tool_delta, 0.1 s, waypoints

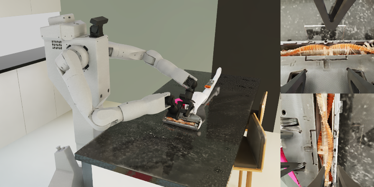R 244 806 1738, 36 80 49, -42 60 -68, 18. L 298 797 1811, -31 82 -48, -84 0 54, 62. Base. Camera 885, 0 34 94, 100 0 0

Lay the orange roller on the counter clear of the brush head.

R498497500501499500499 L502502492500500500501 B500500500
